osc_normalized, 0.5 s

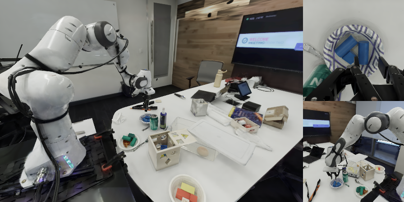R 568 306 109, -1 0 -100, 67 74 0, 39. Camera 126 -511 649, 46 77 -44, 86 -52 0

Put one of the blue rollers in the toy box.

[0.009, -0.002, -0.256, 0.005, -0.004, 0.010, 0.11]
